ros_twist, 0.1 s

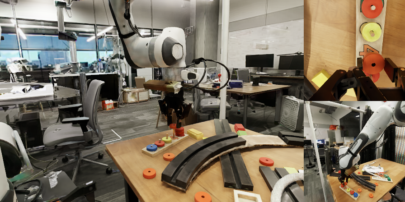R 559 167 70, 0 0 -100, -12 99 0, 36. Camera 68 -301 305, 62 76 -21, 77 -64 -2

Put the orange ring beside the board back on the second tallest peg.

twist: {linear: {x: -0.019, y: -0.002, z: -0.005}, angular: {x: 0.00, y: 0.00, z: 0.00}}
gripper: {position: 0.000}
